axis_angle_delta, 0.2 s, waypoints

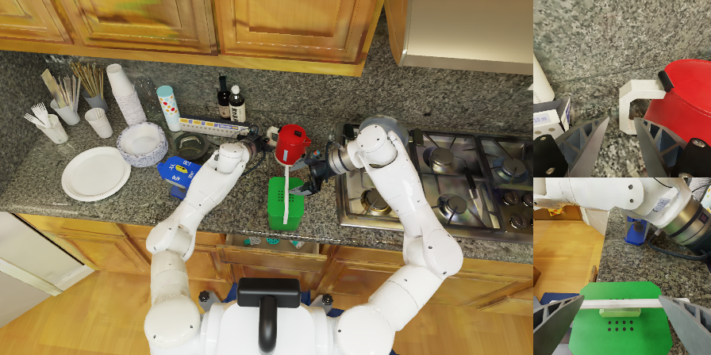R 473 -69 232, 3 75 -67, 100 -4 0, 78. L 757 29 114, 80 -35 -48, -40 -92 0, 26. Camera -104 6 1113, 55 1 -83, 3 -100 1

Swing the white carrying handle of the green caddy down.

right position: -0.1 1.5 -1.8; rotation: 0.55 -0.57 -0.61 0.7
left position: 1.0 -0.4 -0.7; rotation: 0.31 -0.94 -0.13 0.1
